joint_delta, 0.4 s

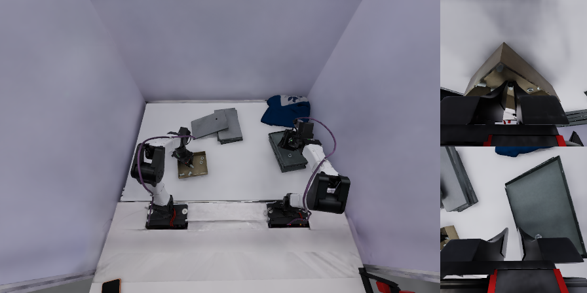R joints -9 76 50 -25 -14 10, 328 -307 120, 63 15 -76, -13 -95 -29, 25. L joints -13 101 59 -48 -2 -67, 264 216 18, 0 3 -100, 81 -59 -2, 15. Camera -167 40 969, 50 -1 -87, -1 -100 0

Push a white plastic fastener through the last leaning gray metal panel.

R650484453613638704505 L503466533430500508485
